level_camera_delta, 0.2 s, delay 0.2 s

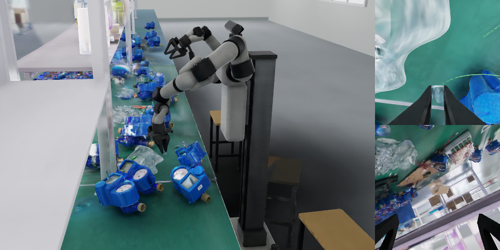R -97 386 2125, -78 62 -9, -25 -43 -87, 89. L -107 734 1673, 17 98 -8, 88 -12 46, 14. Camera 814, 0 34 94, 100 0 0

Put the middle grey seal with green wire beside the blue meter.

L504509446492463497486
